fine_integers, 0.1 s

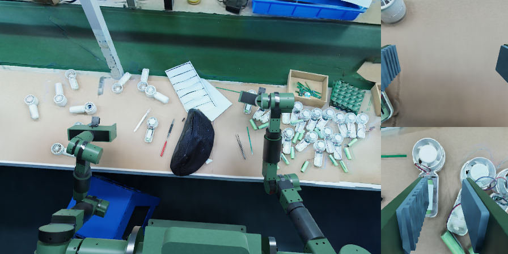R 617 -209 87, 46 -10 -88, -22 -98 0, 28. L 468 403 80, 58 -1 -82, 2 -100 2, 86. Camera 32 28 1183, 38 2 -92, 7 -100 0
61725,-20932,8694,29761,-3308,7498,2837,46789,40340,8016,29765,425,9499,8593

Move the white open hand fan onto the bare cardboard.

60332,-24249,12675,29911,-2771,7549,2769,46798,40336,8022,29763,417,9505,8593
